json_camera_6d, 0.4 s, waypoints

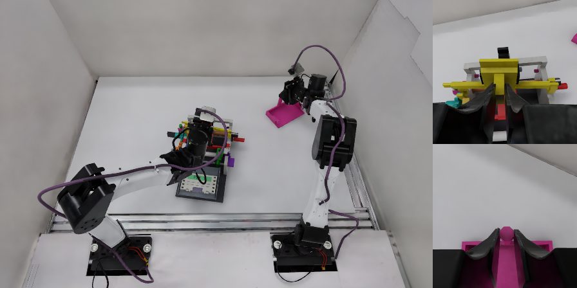R 289 -219 1136, -49 -44 75, 85 -45 28, 16. L -41 -65 914, 16 -73 66, 98 20 -2, 12. Camera 946, 0 -53 -85
{"right": {"position": [0.289, -0.219, 1.136], "rotation": [-0.217, -0.773, -0.597, 0.846, -0.454, 0.281], "gripper": 0.016}, "left": {"position": [-0.041, -0.065, 0.914], "rotation": [0.112, -0.650, -0.751, 0.980, 0.196, -0.024], "gripper": 0.012}}

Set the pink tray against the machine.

{"right": {"position": [0.289, -0.219, 1.136], "rotation": [-0.217, -0.774, -0.596, 0.846, -0.454, 0.282], "gripper": 0.000}, "left": {"position": [-0.039, -0.069, 0.916], "rotation": [-0.001, -0.578, -0.816, 0.990, 0.113, -0.081], "gripper": 0.000}}
